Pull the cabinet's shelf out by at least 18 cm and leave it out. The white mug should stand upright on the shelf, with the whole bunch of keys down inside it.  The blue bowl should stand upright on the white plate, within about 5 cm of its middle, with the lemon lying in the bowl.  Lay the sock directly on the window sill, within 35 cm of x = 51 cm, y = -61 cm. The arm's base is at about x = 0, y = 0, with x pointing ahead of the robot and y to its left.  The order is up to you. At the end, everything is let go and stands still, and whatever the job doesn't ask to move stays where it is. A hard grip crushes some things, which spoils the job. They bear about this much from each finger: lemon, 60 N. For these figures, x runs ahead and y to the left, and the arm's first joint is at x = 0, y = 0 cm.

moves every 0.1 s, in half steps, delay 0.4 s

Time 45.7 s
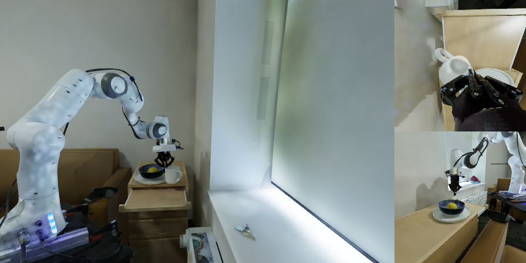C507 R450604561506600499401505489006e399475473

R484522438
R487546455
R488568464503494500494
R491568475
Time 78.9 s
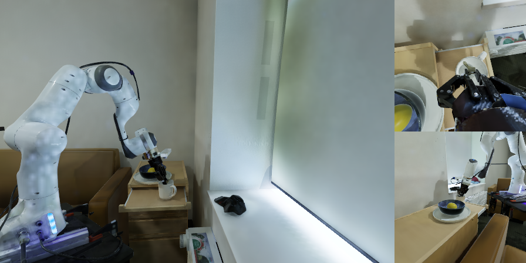C507 R455615540541591497493500400028e396471471

R506506508499500499511
R504502507
R504502504
R503502503
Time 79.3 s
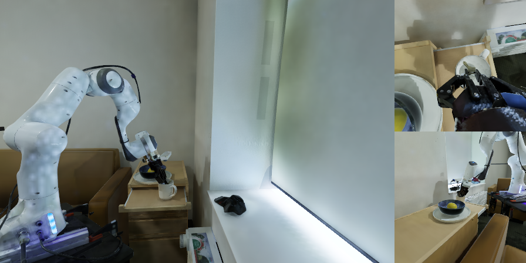C507 R455618540542591497493500400028e396473473

R500486503
R496470504
R483428503500500500507
R470388502500502500507
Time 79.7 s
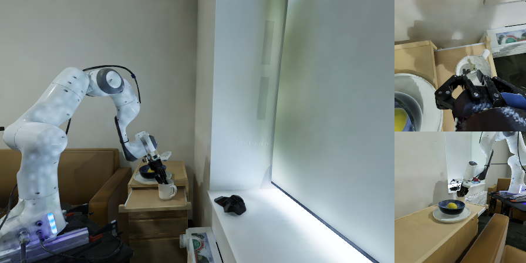C507 R455618540542591497493500400039e396473473

R455358496497502500540
R445340489494500500540
R453380480493500502539
R464426471492500503531
R475470468492500503522
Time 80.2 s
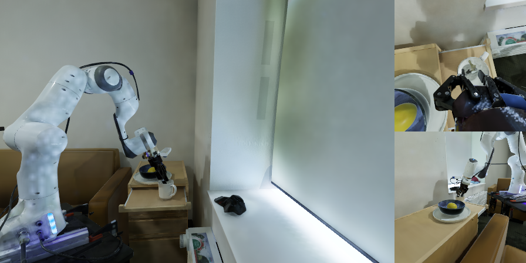C507 R454611543543590499493502400047e394469470

R484496471490502505513
R488504475492502503500
R491502480493502504500
R493498487494500503500
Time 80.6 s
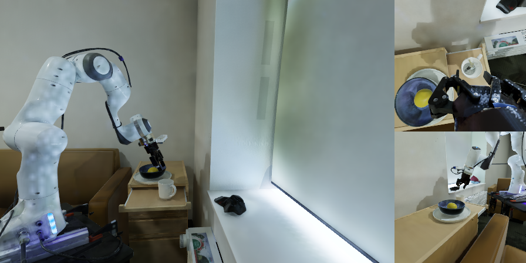C507 R449593545544590500493504400079e389460461

R496496493
R498494496
R500494497
R501496499
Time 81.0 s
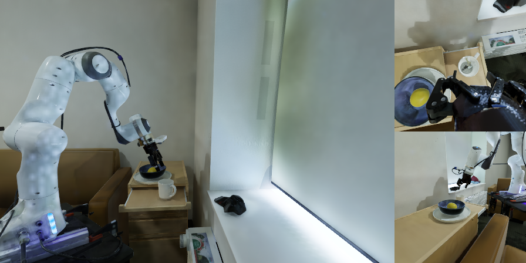C507 R448594542543590498492501400088e388459460

hold
hold
hold
hold
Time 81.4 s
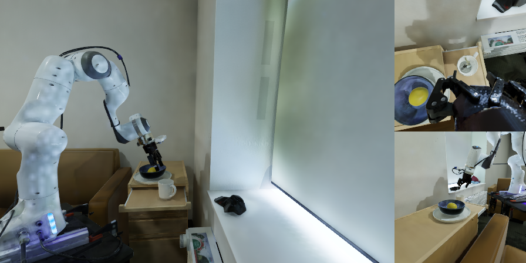C507 R447593541542591496493499400088e388459460

hold
hold
hold
hold
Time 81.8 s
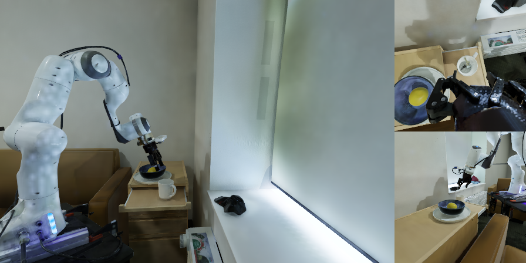C507 R448593541542591496493500400088e388459460

hold
hold
hold
hold
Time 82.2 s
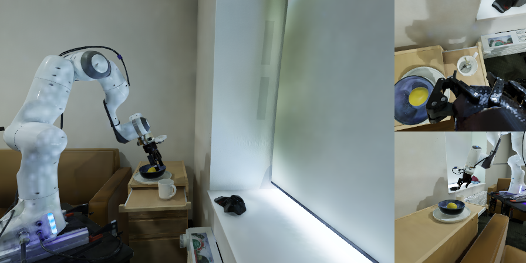C507 R448593541542591496493500400088e388459460

hold
hold
hold
hold
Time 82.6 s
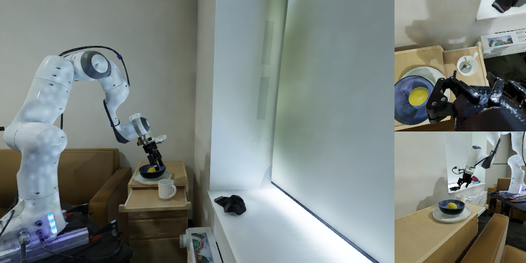C507 R448593541542591496493500400088e388459460

done
